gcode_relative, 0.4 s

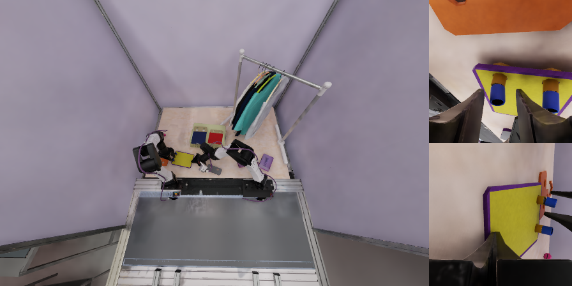R 173 189 19, -41 80 -44, 11 52 85, 0. L 192 349 46, -21 -2 -98, 94 -27 -19, 36. Camera -164 -15 962, 47 3 -88, 1 -100 -3

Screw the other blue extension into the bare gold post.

T2 G91 G1 X0.0 Y-0.5 Z-0.5 A-1.4 B-0.1 C-4.6 S0.0
